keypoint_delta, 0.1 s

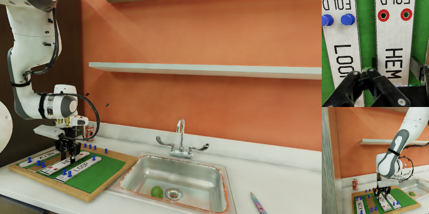R -412 378 680, -1 100 0, -93 -1 36, 51. Camera 532, 1 16 99, 100 -5 0

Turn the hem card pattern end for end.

R499509508465499514539501486
